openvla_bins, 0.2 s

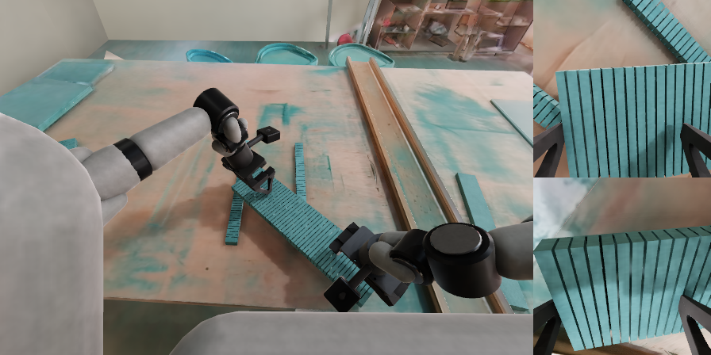R 186 182 524, 1 51 86, -66 -64 38, 90. L -26 10 671, 34 57 75, 63 45 -63, 90. Base. Camera 585, 1 -70 -72

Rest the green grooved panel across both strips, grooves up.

128 128 128 129 129 127 253 129 129 127 128 129 128 255 127 126 131
